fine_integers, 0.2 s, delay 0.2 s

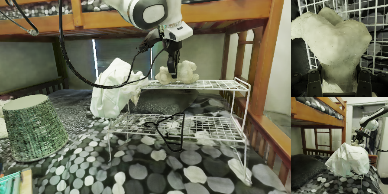R 704 30 422, 36 23 -91, -72 -55 -42, 49. Camera 213 -501 538, 51 81 -29, 84 -54 -4
70438,2964,42243,-24540,12344,-3113,4879

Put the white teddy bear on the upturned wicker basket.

69297,2488,45356,-24565,12507,-3020,864
